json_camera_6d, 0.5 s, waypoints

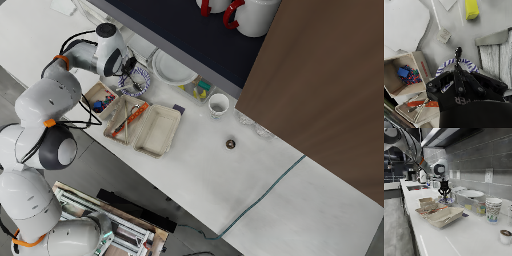R -308 -260 1186, -4 22 97, 81 -57 16, 8. Camera 1125, 0 -29 -96
{"arm": {"position": [-0.308, -0.260, 1.186], "rotation": [-0.588, -0.794, 0.152, 0.807, -0.567, 0.164], "gripper": 0.008}}

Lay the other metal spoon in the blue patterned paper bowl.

{"arm": {"position": [-0.311, -0.263, 1.192], "rotation": [-0.569, -0.808, 0.153, 0.821, -0.547, 0.166], "gripper": 0.000}}
